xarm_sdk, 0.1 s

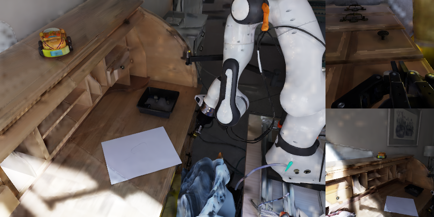R 369 -150 -105, 28 9 -95, 0 100 9, 4. Camera 266 716 803, 22 -73 -65, -96 -29 0
arm.set_servo_cartesian([369.0, -149.6, -105.0, 174.6, 16.4, 178.7])
arm.set_gripper_position(43)

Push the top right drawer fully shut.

arm.set_servo_cartesian([365.8, -149.0, -103.6, 174.5, 15.7, 178.7])
arm.set_gripper_position(42)
